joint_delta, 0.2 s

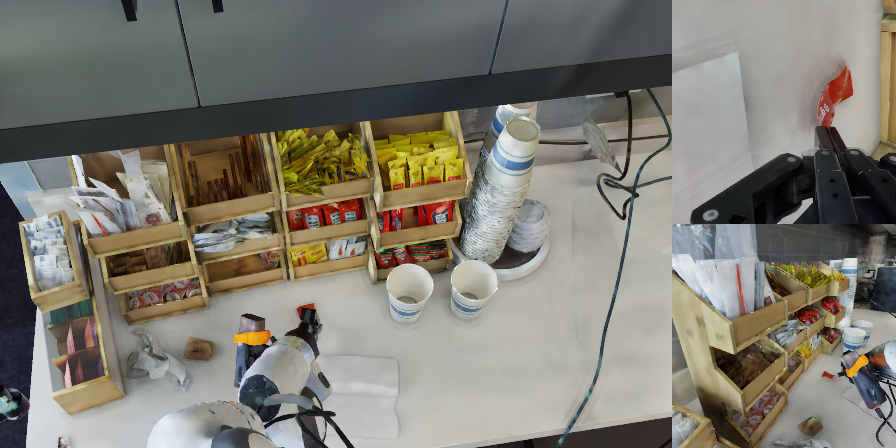R joints -98 -33 119 -156 27 203 115, 528 23 25, 64 -32 -70, 68 -20 71, 3. Camera -90 69 1323, 55 -8 -83, -14 -99 0

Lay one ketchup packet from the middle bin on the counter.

R491503505501483506503497
